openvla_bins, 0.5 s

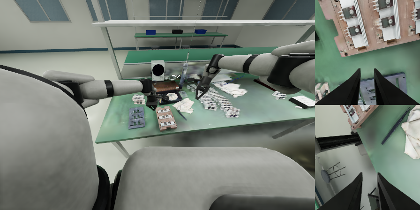R 265 -48 584, -35 90 26, 34 -14 93, 23. L -26 24 637, 11 68 72, -7 73 -68, 21. Base. Camera 567, 0 -70 -72

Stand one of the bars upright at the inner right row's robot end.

128 128 128 128 128 128 69 151 130 132 127 107 99 57 128 128 128
